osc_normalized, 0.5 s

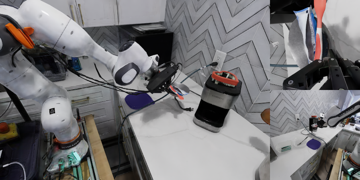R 533 -97 169, 63 -12 -77, -76 11 -64, 5. Camera 118 -553 593, 35 74 -57, 90 -44 -2

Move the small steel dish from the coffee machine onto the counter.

[-0.001, 0.001, -0.454, 0.000, 0.000, 0.000, 1.00]
